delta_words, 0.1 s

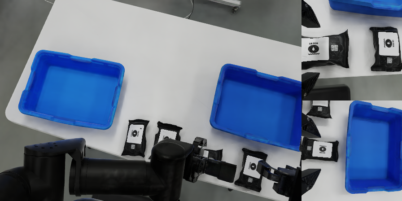R 344 835 69, 8 93 36, 98 0 -21, 62. L 157 958 106, 33 93 12, -26 22 -94, 85. Camera 1013, 0 95 30, 100 0 0

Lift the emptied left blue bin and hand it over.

R left 6 up 2 ccw 2 close 1 L left 9 up 23 away 3 ccw 1 open 1
